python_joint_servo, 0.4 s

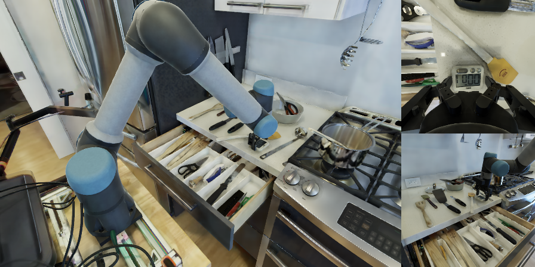R joints -203 -54 101 -144 -87 -113, 651 -115 20, 14 0 -99, 99 0 14, 85. Camera -68 -505 632, 55 60 -58, 72 -69 -3
arm.servo_j([-3.542, -0.946, 1.770, -2.520, -1.515, -1.964])
arm.gripper.move(0.085)

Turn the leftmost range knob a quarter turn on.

arm.servo_j([-3.543, -0.976, 1.765, -2.484, -1.514, -1.970])
